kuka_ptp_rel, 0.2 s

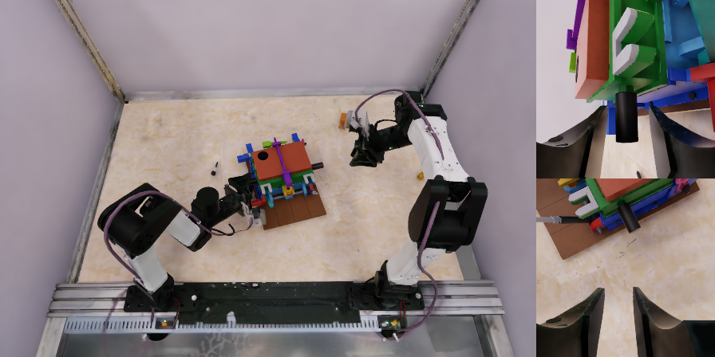R joints -5 97 86 -70 -48 -79, 341 -231 176, 17 74 -65, 97 -22 0, 26. L joints -36 101 18 72 14 73, 322 61 80, 63 -75 -19, -38 -9 -92, 39. Camera -159 -17 945, 49 3 -87, 0 -100 -3

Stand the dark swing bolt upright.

R: GRIP(27.1)
L: PTP_REL {A1 1.03, A2 -2.33, A3 -2.37, A4 -0.12, A5 1.02, A6 0.16}
L: GRIP(40.0)
